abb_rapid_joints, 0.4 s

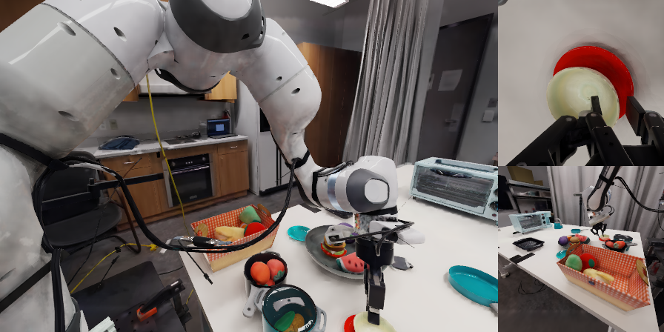R joints 5 46 -23 -105 0 134 51, 530 -219 40, -31 -21 -93, 85 38 -37, 28. Camera 114 -322 486, 60 75 -28, 78 -63 -3
MoveAbsJ [5.4,45.8,-23.3,-105.3,0.3,133.8,51.0], vmax, fine, tool0;
g_MoveTo 28.2;

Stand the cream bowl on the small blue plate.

MoveAbsJ [4.2,46.5,-22.5,-104.6,2.2,134.0,48.9], vmax, fine, tool0;
g_MoveTo 27.4;
